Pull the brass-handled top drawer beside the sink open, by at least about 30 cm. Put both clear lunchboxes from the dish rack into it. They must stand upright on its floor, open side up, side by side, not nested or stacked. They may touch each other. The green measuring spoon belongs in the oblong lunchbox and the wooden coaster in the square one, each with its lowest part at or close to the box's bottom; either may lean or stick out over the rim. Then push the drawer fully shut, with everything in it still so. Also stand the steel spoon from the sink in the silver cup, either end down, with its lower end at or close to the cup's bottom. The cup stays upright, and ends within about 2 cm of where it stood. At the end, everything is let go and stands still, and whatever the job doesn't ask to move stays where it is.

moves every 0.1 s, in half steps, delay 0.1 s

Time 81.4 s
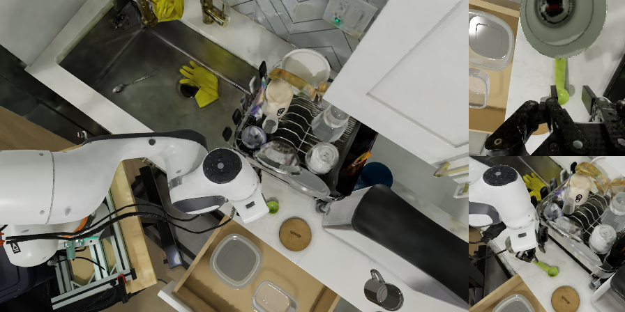C576 R516713272524597491533500595038e392604263

R506502500
R506502500
R506502500
R506502500
R506502500
R506502500
R506502500
R506502500
R504502501
R504502501
R504500499
hold
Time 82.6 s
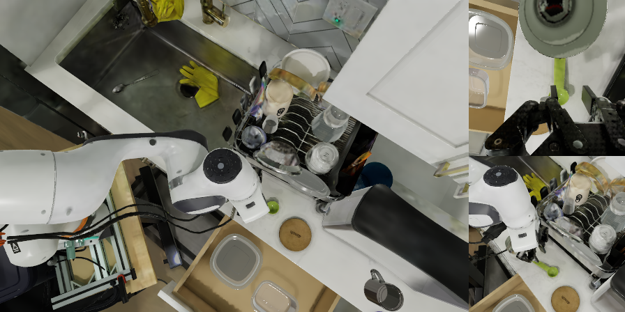C576 R516714272524597491533500595038e392604263

hold
hold
hold
hold
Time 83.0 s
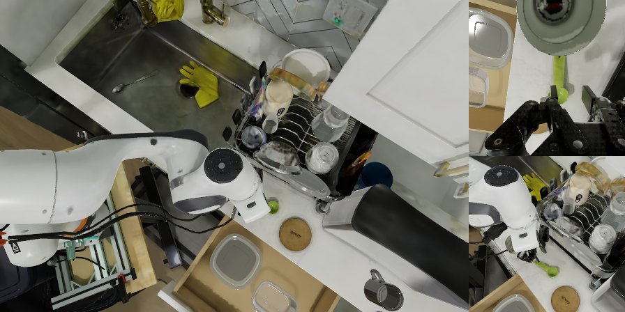C576 R516713272524597491533500595038e393604263

hold
R504528493500498500500
R511550488
R511552488
R512558490
R508552493
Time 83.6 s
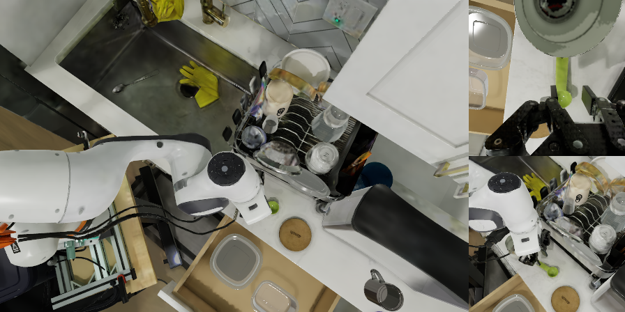C576 R518720270524597491533501594038e397605264

R509544495
R507536496
R506526498
R504522499
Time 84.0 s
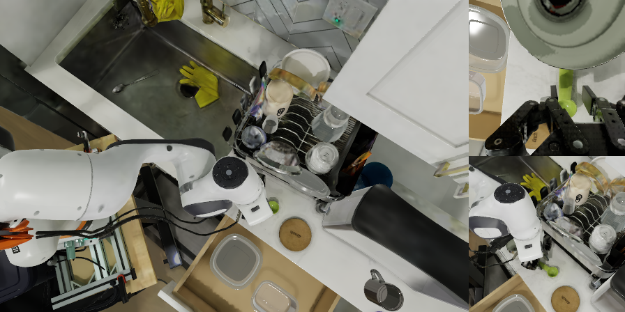C576 R519726270524597490533502594038e401607265

R504518501
R504518501
R504516501
R504516501
